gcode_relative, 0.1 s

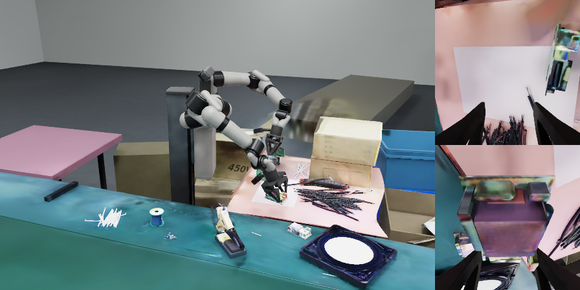R 409 -402 104, 43 3 -90, 52 81 27, 49. L 363 -78 172, -21 -27 -94, 25 91 -32, 46. Base. Camera 320 -1876 863, -11 93 -34, 99 12 0

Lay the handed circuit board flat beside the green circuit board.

T1 G91 G1 X-3.2 Y-16.4 Z-3.4 A-2.7 B0.9 C-0.5 S43.7
T2 G91 G1 X-2.9 Y5.0 Z-1.4 A1.6 B0.1 C-0.2 S45.9
